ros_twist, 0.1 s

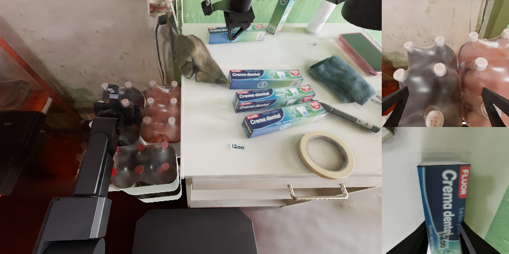R 758 -114 23, 21 3 -98, 97 10 21, 36. L 609 272 -172, 84 9 -53, 1 -99 -15, 99. Base. Camera 218 25 341, 51 -1 -86, -1 -100 1

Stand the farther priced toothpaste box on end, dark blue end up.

right_twist: {linear: {x: -0.098, y: -0.041, z: 0.039}, angular: {x: 0.16, y: 0.22, z: 0.11}}
right_gripper: {position: 0.030}
left_twist: {linear: {x: 0.000, y: 0.000, z: 0.000}, angular: {x: 0.00, y: 0.00, z: 0.00}}
left_gripper: {position: 0.099}
cmd_vel: {linear: {x: 0.000, y: 0.000}, angular: {z: 0.01}}
